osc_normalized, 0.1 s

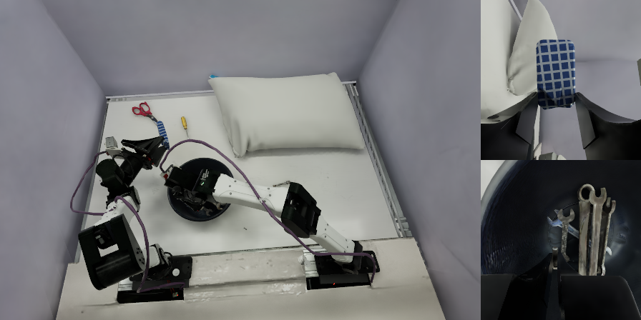R 203 192 76, 25 36 -90, 81 -58 -1, 7. L 366 297 206, 91 -41 -5, 3 -5 100, 51. Camera -111 41 969, 47 -1 -88, -3 -100 -1

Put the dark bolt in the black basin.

[0.000, 0.000, 0.000, 0.003, 0.002, 0.000, 0.56, 0.003, 0.002, 0.007, -0.004, -0.005, -0.004, 0.73]
